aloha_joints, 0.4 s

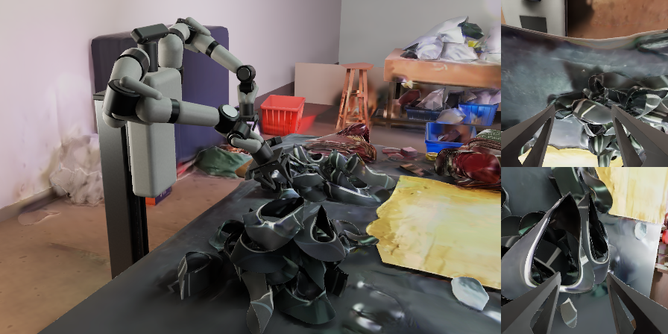R joints -66 62 -70 -118 15 35 -30, 482 -136 286, 46 27 -84, 88 -7 46, 57. L joints -83 104 -98 -115 -86 -56 -8, 173 406 239, 3 1 -100, -8 100 0, 70. Camera 924 -1587 887, -33 88 -34, 94 35 0
[-1.450, 1.814, -1.712, -2.000, -1.508, -0.978, -0.135, 0.78, -1.145, 1.083, -1.216, -2.066, 0.260, 0.614, -0.520, 0.64]

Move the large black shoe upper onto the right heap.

[-1.450, 1.814, -1.712, -2.000, -1.508, -0.978, -0.135, 0.80, -1.130, 1.090, -1.204, -2.079, 0.252, 0.621, -0.528, 0.65]
